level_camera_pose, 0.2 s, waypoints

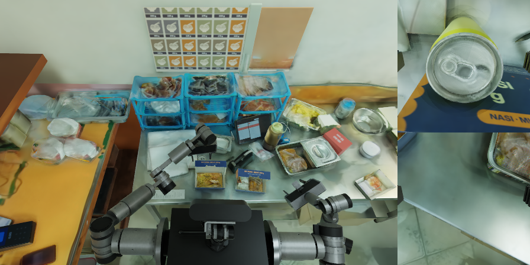R 460 1114 414, 2 83 56, 82 -33 46, 92. L -1 1159 598, 1 100 0, 99 -1 13, 92. Camera 1284, -1 83 56, 100 1 0
R615778353502583556582467546092 L500790399501600500599499513092

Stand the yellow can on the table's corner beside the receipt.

R615778354502583556582467546092 L500791399501600499599499514092
